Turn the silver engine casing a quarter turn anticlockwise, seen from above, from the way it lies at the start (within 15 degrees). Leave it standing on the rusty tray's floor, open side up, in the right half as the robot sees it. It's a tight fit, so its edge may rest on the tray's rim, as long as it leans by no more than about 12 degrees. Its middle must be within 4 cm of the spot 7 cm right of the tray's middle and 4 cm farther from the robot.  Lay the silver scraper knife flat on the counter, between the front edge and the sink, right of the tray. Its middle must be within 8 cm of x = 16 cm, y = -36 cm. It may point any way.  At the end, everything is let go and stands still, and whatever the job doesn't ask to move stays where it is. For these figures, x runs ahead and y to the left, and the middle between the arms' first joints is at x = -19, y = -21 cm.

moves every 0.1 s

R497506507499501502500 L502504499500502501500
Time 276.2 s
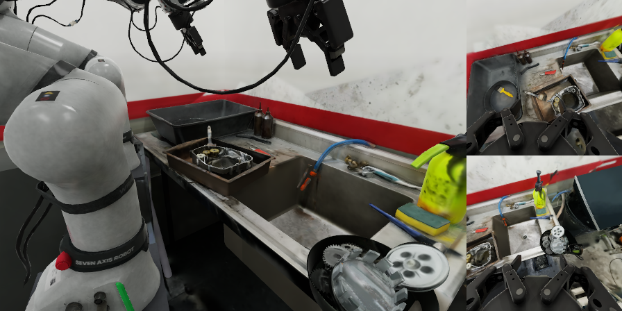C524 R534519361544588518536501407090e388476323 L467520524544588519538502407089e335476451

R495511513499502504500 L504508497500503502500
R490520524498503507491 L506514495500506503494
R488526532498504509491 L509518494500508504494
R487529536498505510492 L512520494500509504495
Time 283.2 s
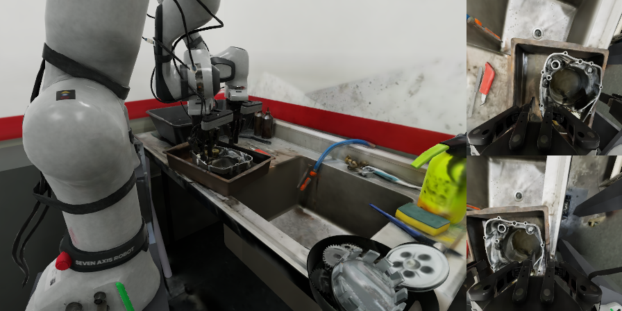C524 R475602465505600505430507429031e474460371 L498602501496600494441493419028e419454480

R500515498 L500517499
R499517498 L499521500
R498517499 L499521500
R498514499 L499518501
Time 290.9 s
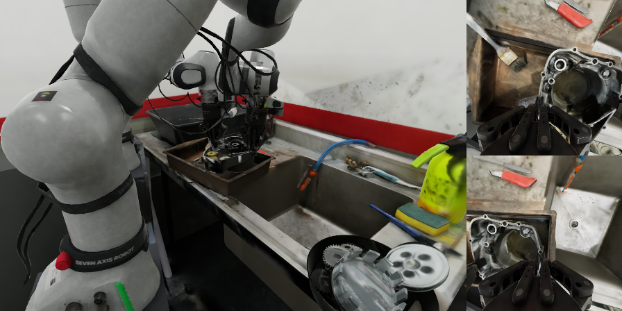C524 R517602477494600504578507438007e501479371 L479604498505600497586494450006e404450480

R503497503 L500494499
L499495498
L498496497
R499502499 L498498497
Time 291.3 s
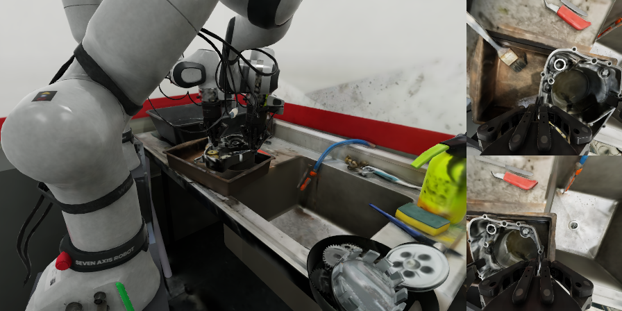C524 R517601478495600504579506439007e501480371 L480603498506600497587494450006e402450480

R500502499 L498499497
L499499498
hold
hold
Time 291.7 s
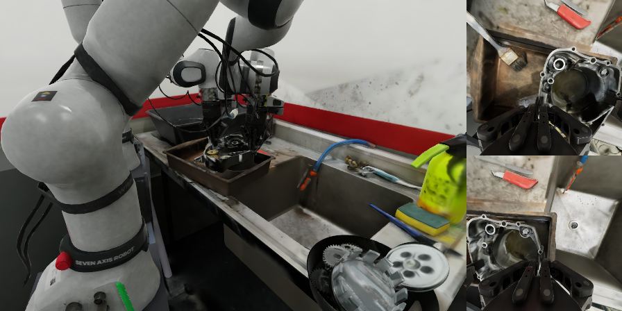C524 R517602478494600504579507439007e502480371 L479603498505600496586494450006e402450480

hold
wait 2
R501505501 L500507500
R502511502 L501513501
R502516502 L501518501
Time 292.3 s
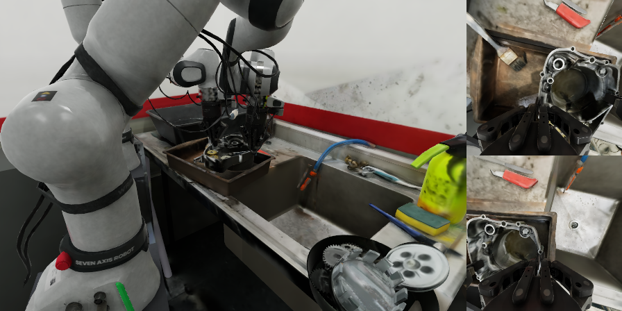C524 R517602478494600503579507439007e502480371 L479603497505600496586493449006e402450480

R503519502 L502522502
R503520502 L503523502
R504516502 L504520503
R504514502 L504518503
